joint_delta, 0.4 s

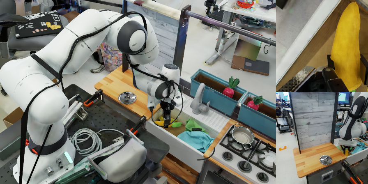R joints -3 65 -7 -100 -1 158 46, 546 -113 -40, -14 -10 -99, 76 63 -17, 31. Camera -215 -586 1061, 54 47 -70, 66 -75 0

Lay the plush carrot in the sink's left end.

R490531507533499502491469
